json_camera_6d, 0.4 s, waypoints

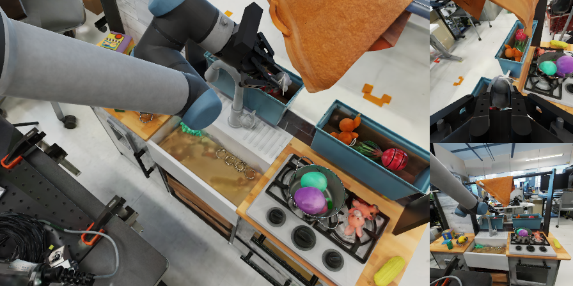R 134 -149 679, 77 39 51, -26 92 -30, 24. Camera 772, 0 -46 -89
{"arm": {"position": [0.134, -0.149, 0.679], "rotation": [0.581, -0.096, -0.808, -0.265, 0.917, -0.299], "gripper": 0.024}}

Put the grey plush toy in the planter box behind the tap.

{"arm": {"position": [0.149, -0.155, 0.705], "rotation": [0.605, 0.004, -0.796, -0.411, 0.858, -0.308], "gripper": 0.000}}
